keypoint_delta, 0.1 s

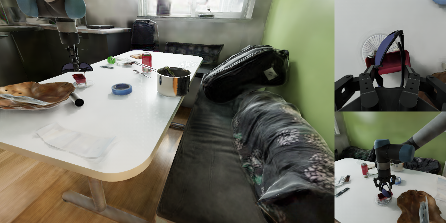R -435 229 798, 0 100 -1, 41 -1 -91, 51. Camera 330, 2 50 86, 100 -4 0

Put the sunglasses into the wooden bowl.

R500472501518499465485501538
